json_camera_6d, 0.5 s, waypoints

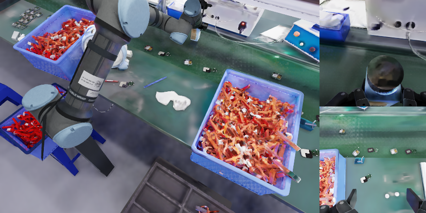R 629 48 321, 24 18 95, 85 43 -30, 88. L 226 -481 1061, 27 -13 95, 92 32 -21, 51. Camera 698, 0 -57 -82
{"right": {"position": [0.629, 0.048, 0.321], "rotation": [0.465, -0.884, 0.051, 0.851, 0.430, -0.301], "gripper": 0.088}, "left": {"position": [0.226, -0.481, 1.061], "rotation": [0.281, -0.937, -0.205, 0.922, 0.323, -0.215], "gripper": 0.051}}

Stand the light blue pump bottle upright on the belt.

{"right": {"position": [0.629, 0.048, 0.321], "rotation": [0.465, -0.884, 0.051, 0.851, 0.430, -0.301], "gripper": 0.088}, "left": {"position": [0.226, -0.474, 1.068], "rotation": [0.283, -0.937, -0.205, 0.921, 0.325, -0.214], "gripper": 0.012}}
